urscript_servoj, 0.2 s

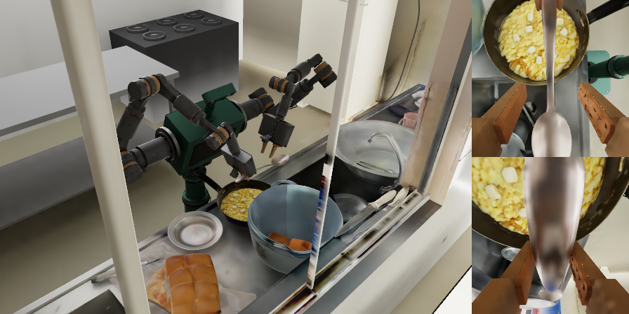R joints 87 106 103 88 32 60 93, 416 -43 171, 0 34 -94, -100 0 0, 22. L joints -75 73 11 -100 -145 64 16, 414 84 229, 0 -43 -91, -100 1 -1, 40. Base. Head 0 50. Camera 1387 -978 1188, -61 56 -56, 67 74 0
servoj([1.5262, 1.8434, 1.7951, 1.5429, 0.5539, 1.0460, 1.6284]) # right
rq_move(175) # right
servoj([-1.3045, 1.2692, 0.1979, -1.7436, -2.5345, 1.1196, 0.2717]) # left
rq_move(112) # left
set_base([0.000, 0.000, 0.0000])
set_head([0.0005, 0.8722])

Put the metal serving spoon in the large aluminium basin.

rq_move(255) # right
servoj([-1.2969, 1.2807, 0.2064, -1.7456, -2.5278, 1.1035, 0.2610]) # left
set_base([0.000, 0.000, -0.0006])
